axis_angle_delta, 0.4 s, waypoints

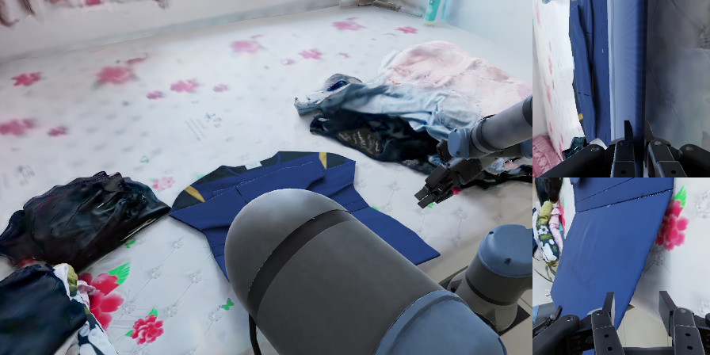R 269 -349 110, 6 86 -51, -3 -51 -86, 43. L 133 5 131, 84 -6 -54, -54 5 -84, 9. Camera -208 392 866, 66 -36 -66, -47 -88 0

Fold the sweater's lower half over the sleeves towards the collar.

right position: 0.0 0.0 0.0; gripper: 4.2
left position: -0.1 0.1 2.9; rotation: -0.02 1.00 0.00 2.4; gripper: 0.0
